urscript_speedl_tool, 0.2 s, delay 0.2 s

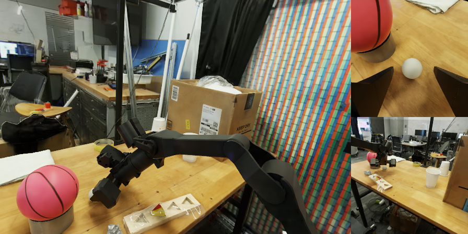R -172 373 450, -70 71 4, 8 2 100, 71. Camera 412, 3 29 96, 99 -11 0

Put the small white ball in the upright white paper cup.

speedl(in_tool([-0.007, -0.001, 0.019, -0.01, -0.01, 0.02]), a=5)
rq_move(65)
